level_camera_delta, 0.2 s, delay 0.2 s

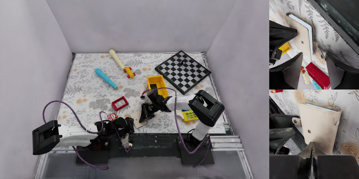R 33 924 337, -72 69 -12, 65 72 24, 0. L -36 924 320, 64 71 29, -66 70 -28, 51. Camera 953, 0 85 53, 100 1 0

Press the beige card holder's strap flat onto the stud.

R503504498499500497500 L519481508499500500486
